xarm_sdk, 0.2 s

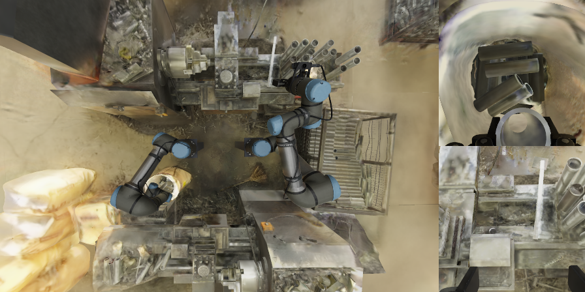R 380 -335 1344, 49 1 -87, 0 -100 -1, 87. L -451 650 655, -6 5 -100, 64 77 0, 45. Camera 64 28 2137, -4 -1 -100, -2 -100 1
right.set_servo_cartesian([379.8, -335.2, 1344.2, -179.4, -29.6, -0.2])
right.set_gripper_position(847)
left.set_servo_cartesian([-450.8, 649.6, 654.8, 180.0, -4.9, 140.5])
left.set_gripper_position(438)

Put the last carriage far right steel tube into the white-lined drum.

right.set_gripper_position(848)
left.set_servo_cartesian([-448.1, 651.7, 561.3, 179.9, -4.9, 140.5])
left.set_gripper_position(54)
